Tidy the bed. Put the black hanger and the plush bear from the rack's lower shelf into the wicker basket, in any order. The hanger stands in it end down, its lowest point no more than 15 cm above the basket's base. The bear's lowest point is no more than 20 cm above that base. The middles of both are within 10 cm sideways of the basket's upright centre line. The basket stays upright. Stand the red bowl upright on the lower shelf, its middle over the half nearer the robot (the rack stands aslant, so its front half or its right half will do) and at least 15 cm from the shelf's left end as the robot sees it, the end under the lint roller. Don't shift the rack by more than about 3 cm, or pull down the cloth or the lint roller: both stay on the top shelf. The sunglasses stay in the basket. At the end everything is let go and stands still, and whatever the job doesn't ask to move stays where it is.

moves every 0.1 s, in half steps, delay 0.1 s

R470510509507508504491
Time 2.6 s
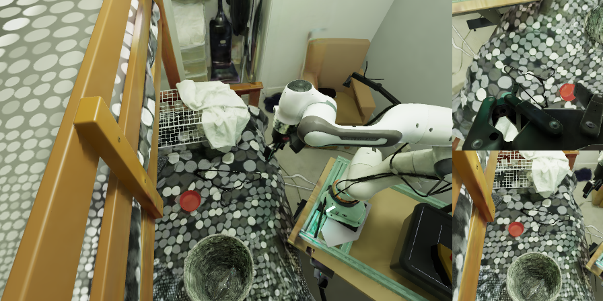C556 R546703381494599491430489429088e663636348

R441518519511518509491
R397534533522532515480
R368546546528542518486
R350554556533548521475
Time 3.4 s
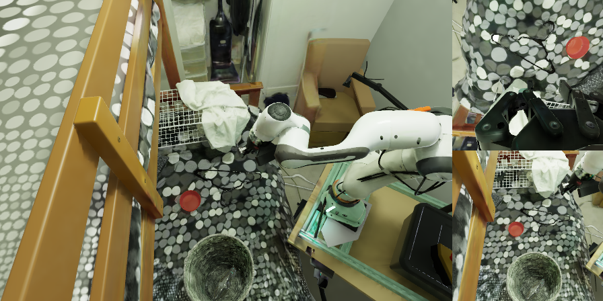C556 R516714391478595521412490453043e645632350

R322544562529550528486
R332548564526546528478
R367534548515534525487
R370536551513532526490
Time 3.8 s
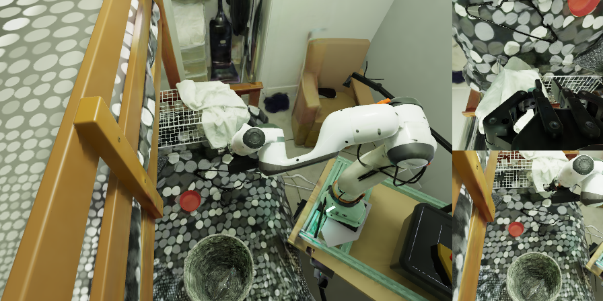C556 R495722400475586545405488472020e625631360

R404520541506526519500
R395532554515532522493
R383544568520536525493
R370564583527542529489
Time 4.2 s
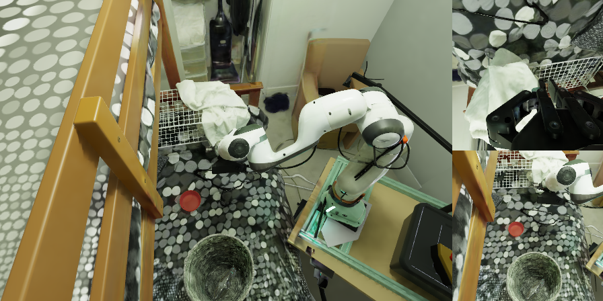C556 R484727406473580553404480481013e613634376

R362584593529544531500
R365600607531544534495
R367604616534544534500
R381598616534540531500
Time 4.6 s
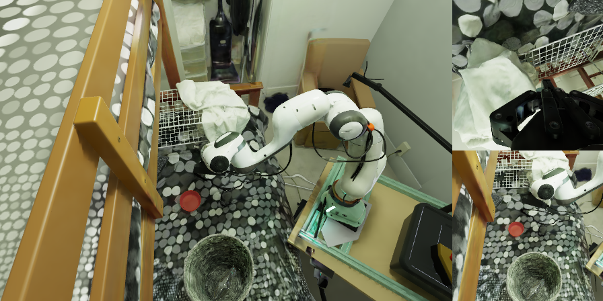C556 R466738421475564573406466497001e592649389

R391590612533538529500
R409570593529532525500
R424550577525526521500
R445526549516518515500
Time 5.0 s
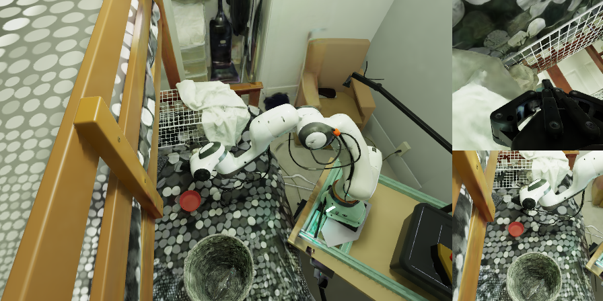C556 R454752436480548585412453506001e575668392

R464504528510510510500
R475490515507506507500
R484484509505504506500
R490484510506504503500
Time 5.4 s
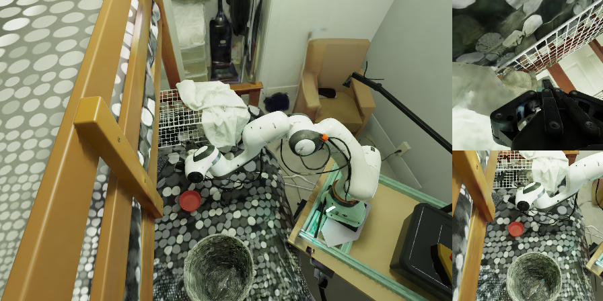C556 R449756440482545588414450509001e569677391

R493488507506504503500
R494494505
R496500501
hold
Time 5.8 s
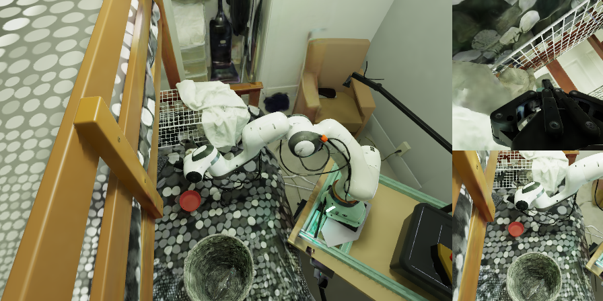C556 R448754441483543589415448509001e569678390

hold
hold
hold
hold
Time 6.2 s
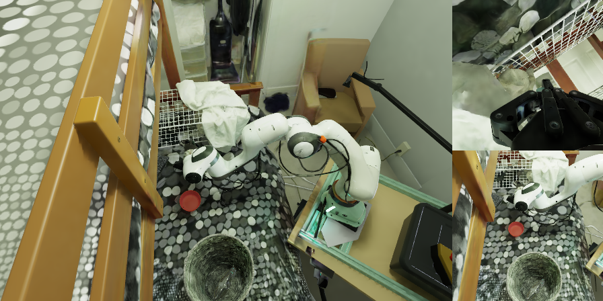C556 R448755441484542589415448509001e568679390

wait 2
R502502520501502499500
R503506541504506499500
R503512574508512500500
R500520596510518502500
R496526607510520502500
R492530609510520502500
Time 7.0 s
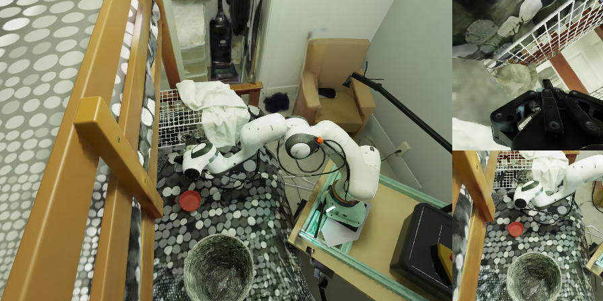C556 R449755451489538592416447512001e567683391

R490534597508514500500
R487538589506510497500
R487540580503506497500
R486540576
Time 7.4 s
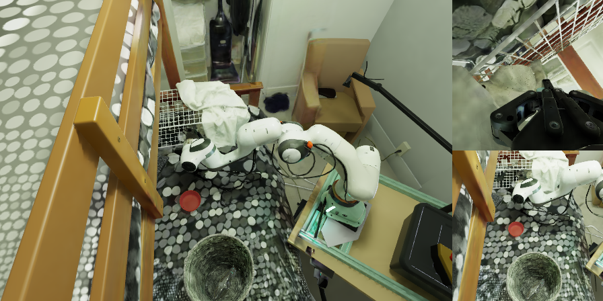C556 R450760466496534594418445516001e564694393

R494530555499504499500
R503522538500506500500
R511514520499510501500
R518508511499512501500
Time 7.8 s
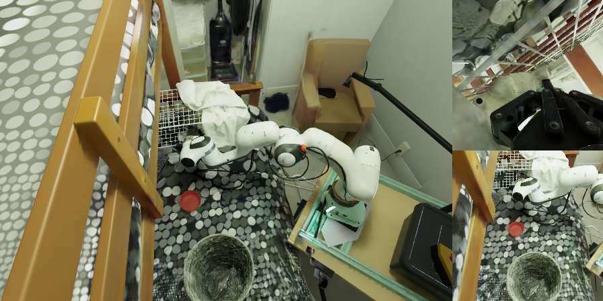C556 R451764474500533594419445519001e563702394

R525504504497514500500
R528506501497516500500
R533508500496516501500
R533512500494518503500
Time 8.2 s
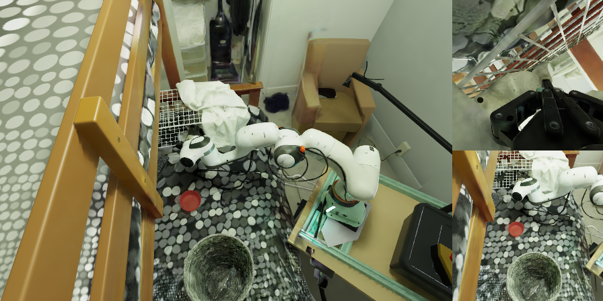C556 R454763475505531595420444522001e562704394

R524512499494514503500
R517512501494510503500
R510512499496506501500
R510514499494504500500
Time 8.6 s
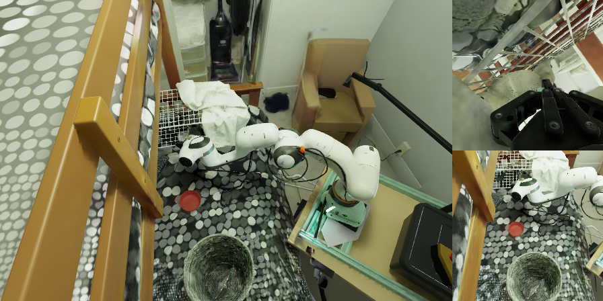C556 R456763476509531595422443526001e562704393

R509514497494504500500
R507512499494504500500
R507510499494504500500
R504506499
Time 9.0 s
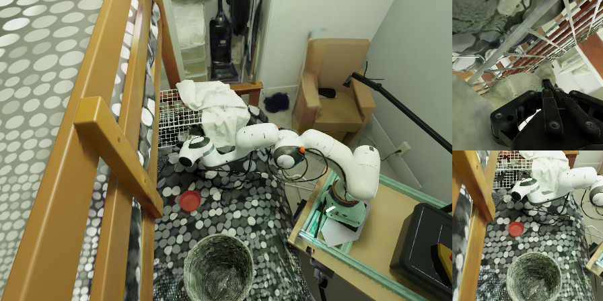C556 R457764475510532594422443528001e562704393

hold
hold
hold
hold
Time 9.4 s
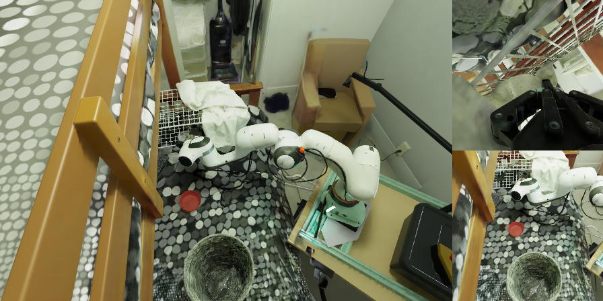C556 R457764475511534594423443529001e562705393

R496492484
R491484467
R488472432499496499500
R483460403496492498500
R490452367486480494500
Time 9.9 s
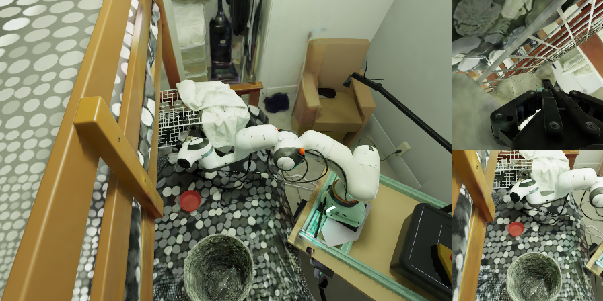C556 R456763470510534594423444529001e562703391

R501448343476468489500
R516444329469456485500
R527440324467450485500
R550442333465446480500
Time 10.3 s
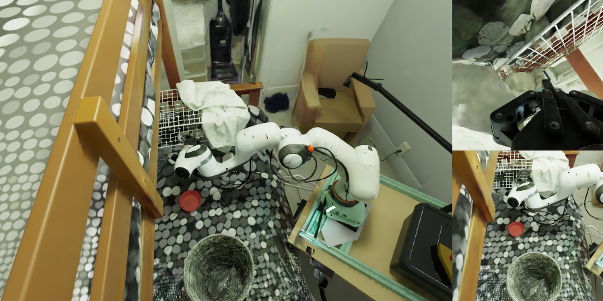C556 R450758448500543590418449525001e564690387

R569448342465444480500
R594452360467442476500
R613454375468442475500
R641452396470444473500
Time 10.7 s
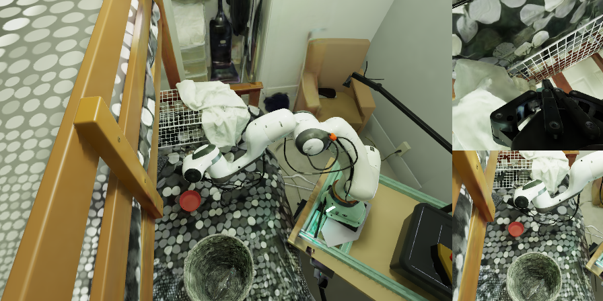C556 R453751424484560578409460512001e574667388

R660452411471446472500
R679452425476446471500
R692452436477446469500
R701454443480448470500
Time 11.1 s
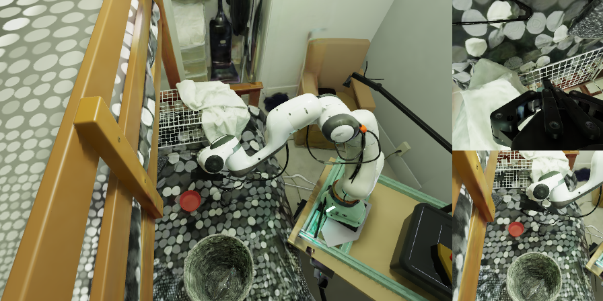C556 R467744411475576559404473494001e592648387

R706456448481450471500
R704458452484452471500
R665472472495464480500
R661474476498466480500
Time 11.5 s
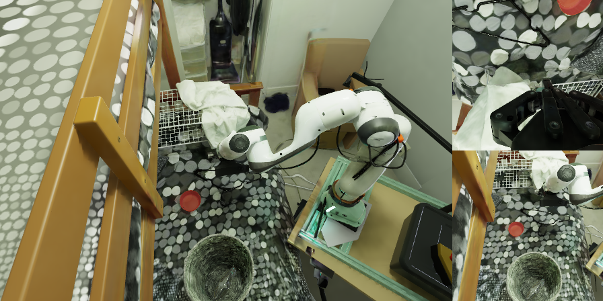C556 R487737401474589538405484473001e613635375

R626488489502476487500
R639484493498468486500
R654480495493462484500
R675476512493452484514
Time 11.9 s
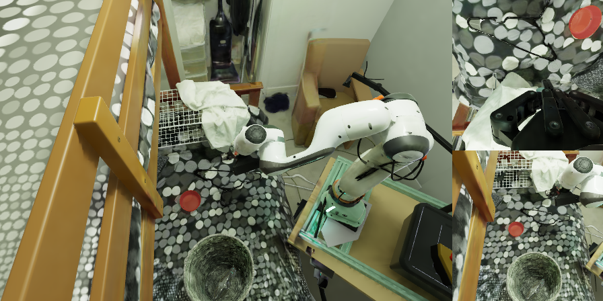C556 R502733397476593528409489459001e628631362

R690472531496446487510
R693476560503444492518
R691486582506442497509
R675498605511442506521
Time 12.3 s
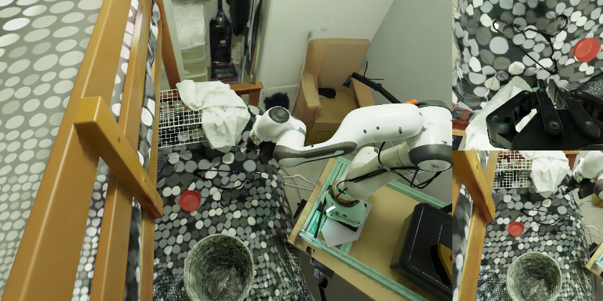C556 R522727403474595517424491436018e646631355

R660510619512444513513
R636518631516448520526
R617524634518450525516
R603526634519452529528
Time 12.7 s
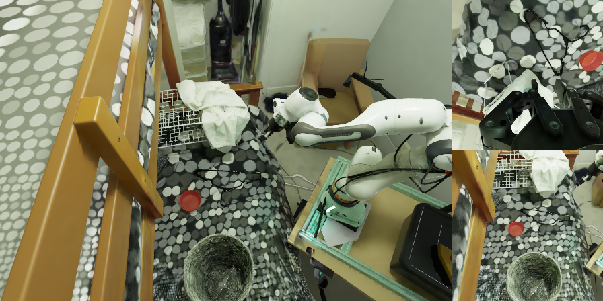C556 R542725425464592513445491417039e662634356

R592526630519452529520
R576526631519452532524
R563524632517452533514
R534528636514454536521
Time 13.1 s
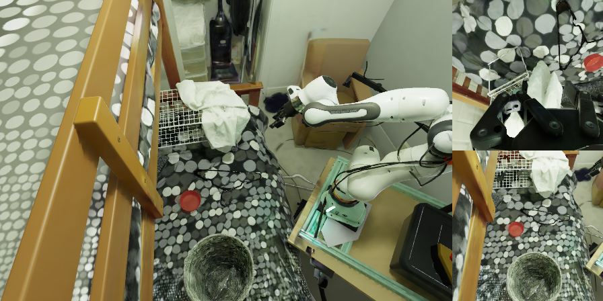C556 R556727449448585510468492406067e670636367

R508528640513458537513
R491524602510470529509
R466530598508474529506
R463524560506482519500
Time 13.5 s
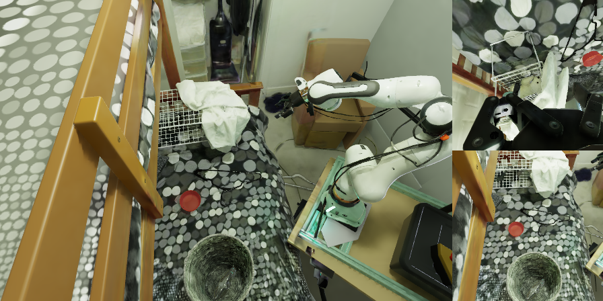C556 R560731470432574503487492401085e676641386

R446530577505478526500
R428540592500478533500
R409548610496476542500
R385556605491476549500
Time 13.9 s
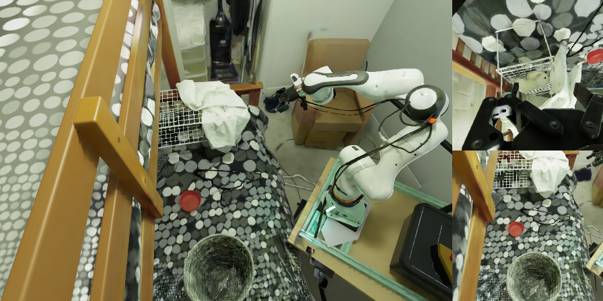C556 R554735485425567500497496400088e673647404

R365560593488474555500
R352556556487476550500
R348552527487478548500
R367542501490482536500
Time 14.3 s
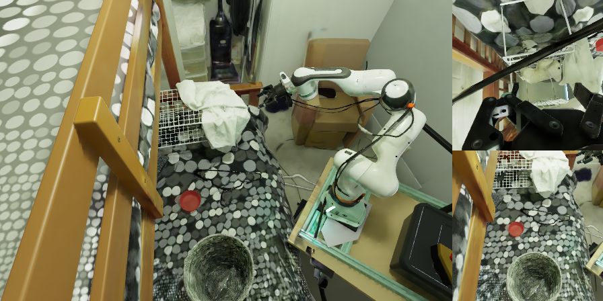C556 R537743500414551491507494400088e669666428

R389528486493486528500
R431514485495490518500
R464504490497494511500
R486502491498496507500
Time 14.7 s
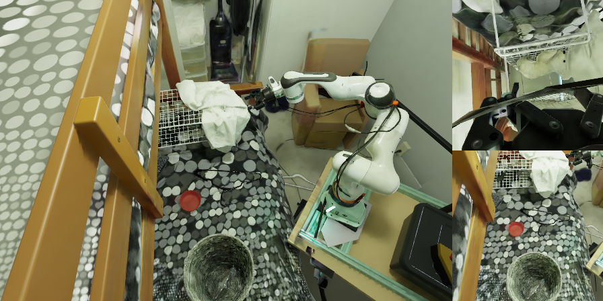C556 R521747500410539484514492401088e664681439

R496502490
R496502484
R495504480
R495502480
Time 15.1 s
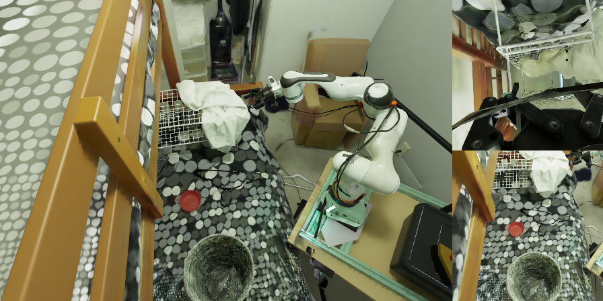C556 R521748501409539484514492401088e664683440

R495500483
R496496487
R500494492
R503494494
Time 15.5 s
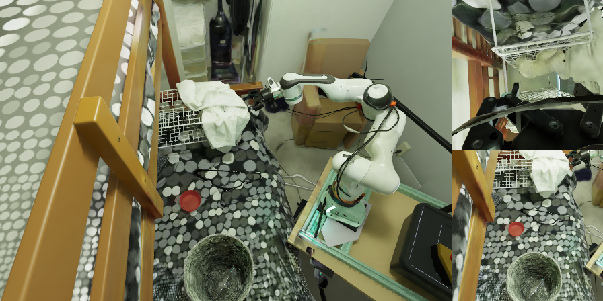C556 R520748499409537482516492402088e664685441

R504496496
R504498496
R503502497
R501502499
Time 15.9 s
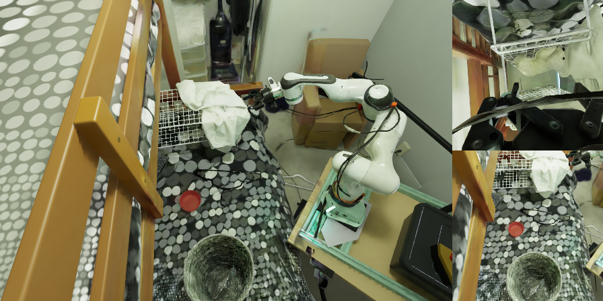C556 R520747499408536482516491402088e665686441

hold
hold
hold
R482508501506500500460
R463512499510500502460
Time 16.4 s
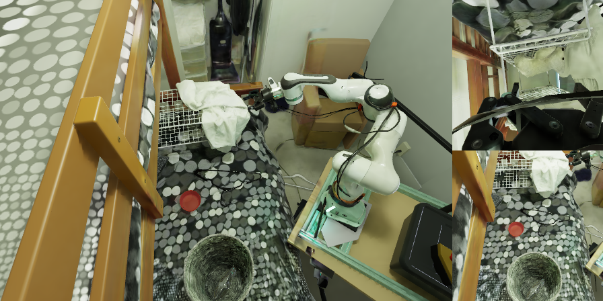C556 R520747499409536482516491402088e665686440

R432522498517500506460
R405530498524500508460
R387538499528500512460
R381544504529502514460
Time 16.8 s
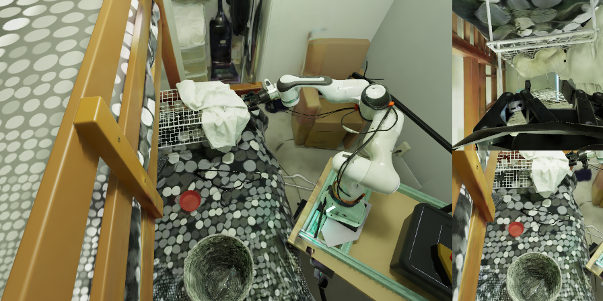C556 R513749496409537483517498402050e661688442

R379548511529502514460
R383550516529502514466
R386552519531502512475
R386552519531504512485
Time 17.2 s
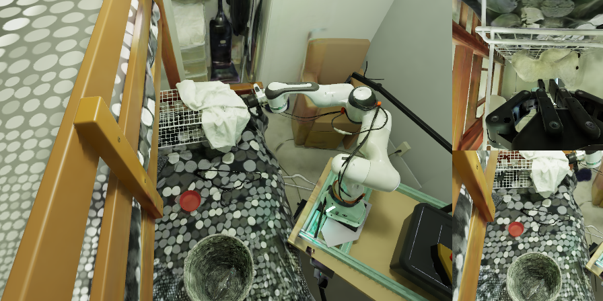C556 R497753494407535487518512402010e651696447

R390550520528504512495
R392548519525504509500
R406540519518502508500
R419532521511502506500
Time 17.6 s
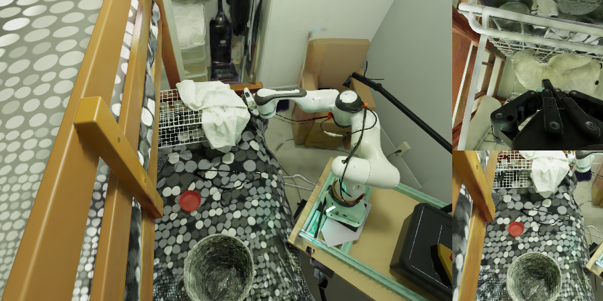C556 R482757493406532490518525405000e640705449

R431524523504502504500
R437518523
R441516519501500501500
R443516515
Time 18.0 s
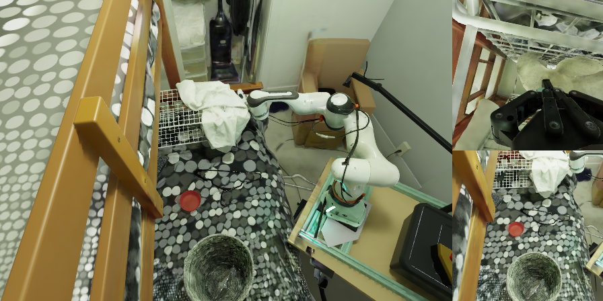C556 R473759493405530491517527405000e631709449

R444516511499498501500
R446518509
R457520510e447508490
R469520510e456504491
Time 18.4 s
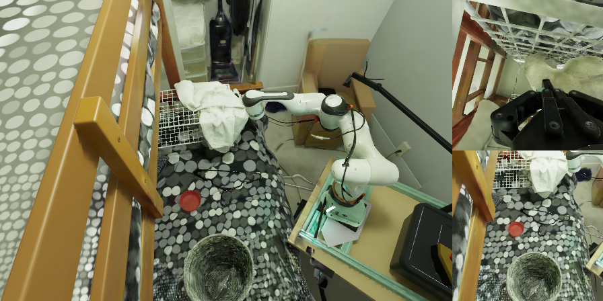C556 R467758494405529490518527405000e626710448

R480518511
R486516508
R487516507
R486516505
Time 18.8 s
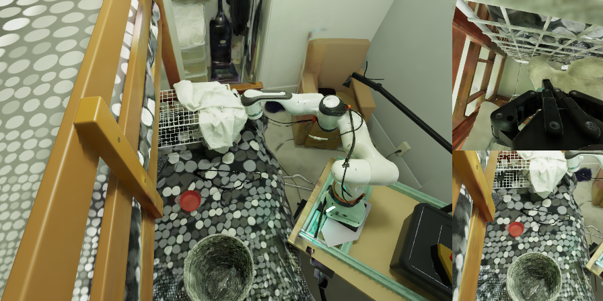C556 R466759494405529490518525405000e623711447

R487514504
R489508502
R493504501
R496502498
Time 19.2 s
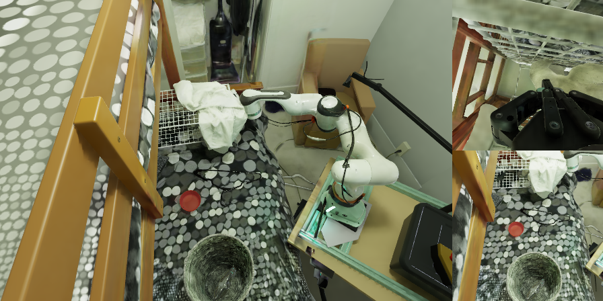C556 R465761495405529490518526405000e621711447

hold
hold
R513500493497498497500
R526500490496496496500
R546500482493494493500
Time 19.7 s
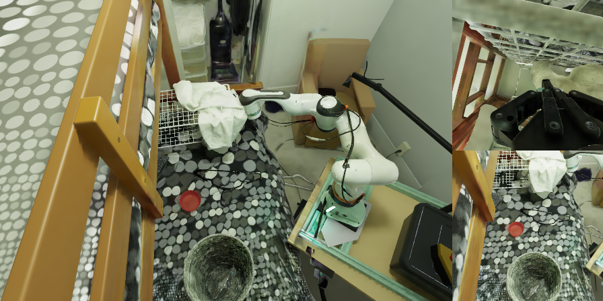C556 R464761495405529490518526405000e621711447

R565498475490490490500
R580496469489488485540
R593494465488486484540
R595494466487486480540
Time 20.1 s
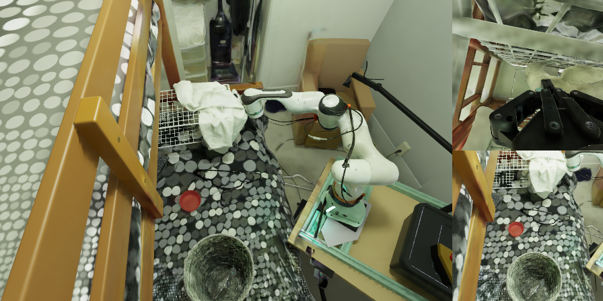C556 R468762493406532486523524406008e624707447

R592496464485486478540
R582500467485484478540
R572502468485484478540
R562504472487486477540
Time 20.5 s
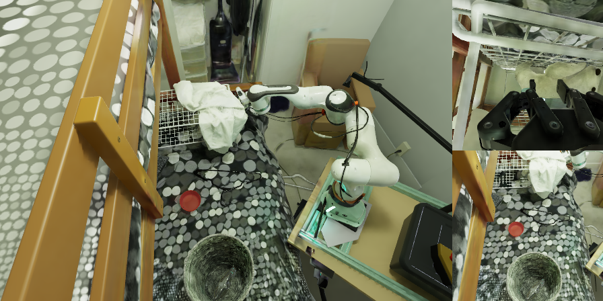C556 R477761491410538478530518406041e629701448

R555504476488488478538
R549504479488490478529
R544504483489490480519
R537506487491492484510
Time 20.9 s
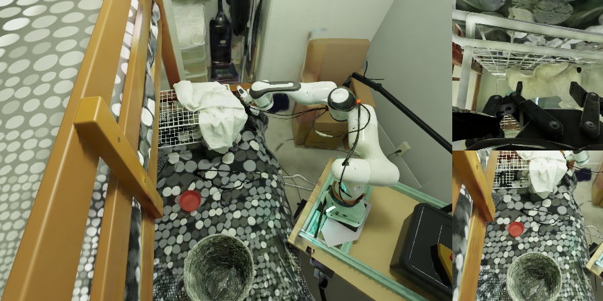C556 R483761489416545469539510408083e630694447

R529506492493496490500
R520508495495498491500
R516508493495500494500
R514508495496500496500
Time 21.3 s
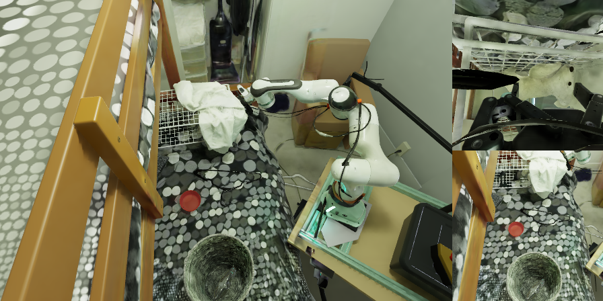C556 R485761488419547467541507409088e630692446

R514508495496500496500
R513506496
R513504496
R511502498
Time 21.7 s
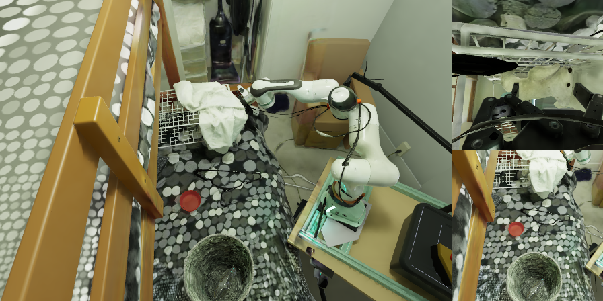C556 R486762488419548466541505409088e630692446

R509500497
R506498497
R503498494
R502498493
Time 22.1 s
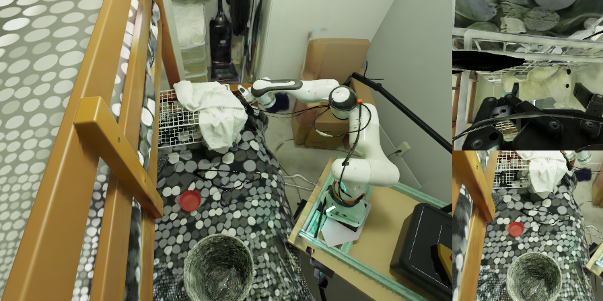C556 R487762488420549466541504409088e631692446

R500498494
R499496496
R499496499
R497496500
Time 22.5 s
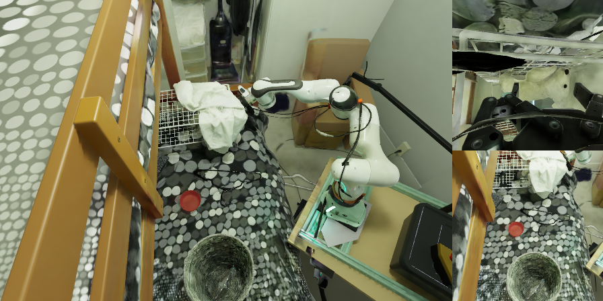C556 R487763487420549465542504409088e631691446

hold
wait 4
R496504498501498501500
R493506496501494504500
R486508491501486507500
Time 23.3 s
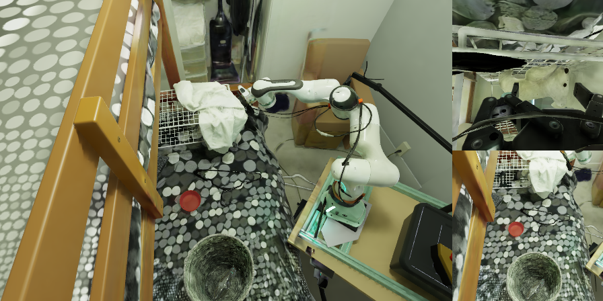C556 R487762487420549465542504409088e631691446

R481510485501480513500
R464510479498480515500
R448512477496482520500
R440512474495488518500
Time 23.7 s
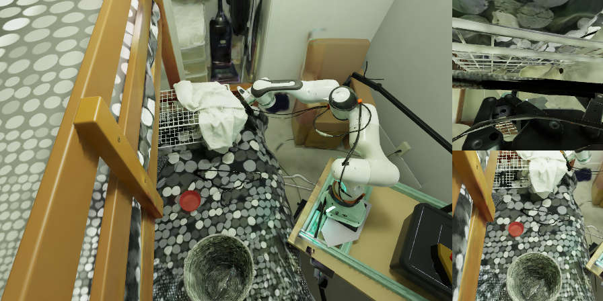C556 R487762484421548461547505412088e631692446

R439510472494494517500
R446508474494498514500
R451504480494504511500
R457502486495506510500
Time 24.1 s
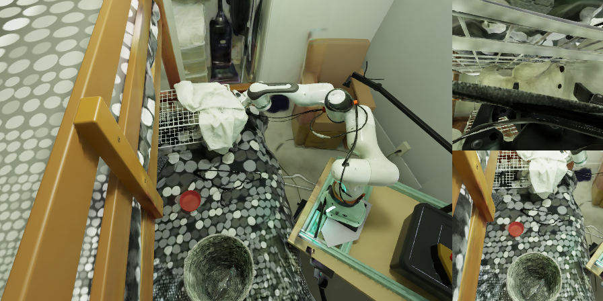C556 R481763478421543456551506414088e628697447

R460502483494508508500
R464502482496508507500
R467502479493510507500
R470502479493510507500
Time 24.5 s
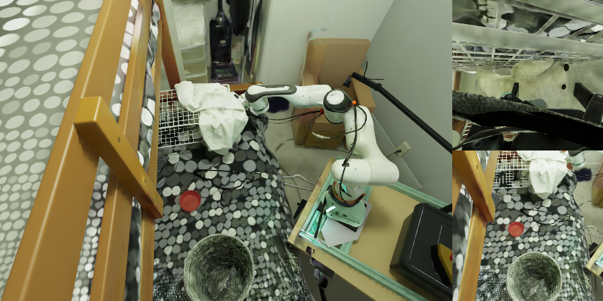C556 R476764475419541458549506413088e626699447

R471502481491510505500
R476502486493508504500
R482502492493506504500
R486502505494504505500e494520503
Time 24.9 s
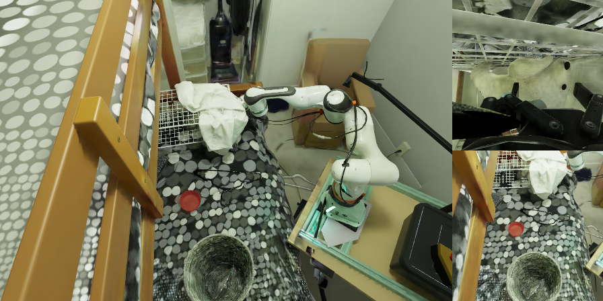C556 R474763473417540460546506411088e626699447

R487500512496502504500
R488500522496502504500
R489498529496502504500
R490500536496500504500
